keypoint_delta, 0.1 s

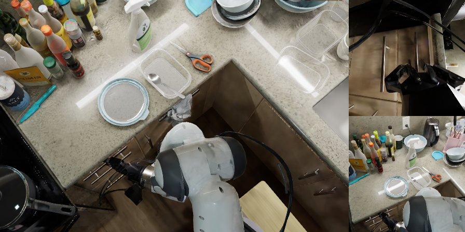R -261 1349 206, -91 21 36, -15 -97 19, 39. Camera 1258, 0 96 28, 100 0 0

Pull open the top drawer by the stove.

R500498492501508500499499502
